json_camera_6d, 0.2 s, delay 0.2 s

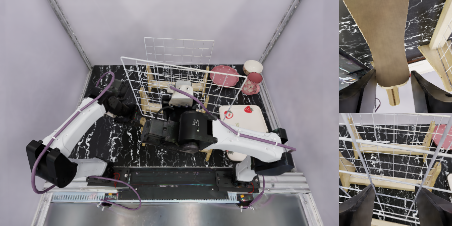R 32 -38 573, 4 -77 64, 100 1 -6, 47. L -130 34 774, 32 36 88, 22 -93 30, 41. Camera 854, -1 -51 -86
{"right": {"position": [0.032, -0.038, 0.573], "rotation": [-0.036, -0.643, -0.765, 0.998, 0.011, -0.056], "gripper": 0.047}, "left": {"position": [-0.130, 0.034, 0.774], "rotation": [-0.920, -0.101, 0.378, 0.225, -0.927, 0.300], "gripper": 0.041}}

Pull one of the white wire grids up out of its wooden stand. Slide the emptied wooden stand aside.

{"right": {"position": [0.032, -0.038, 0.573], "rotation": [-0.036, -0.643, -0.765, 0.998, 0.011, -0.056], "gripper": 0.004}, "left": {"position": [-0.150, 0.026, 0.758], "rotation": [-0.911, -0.085, 0.404, 0.221, -0.927, 0.304], "gripper": 0.030}}
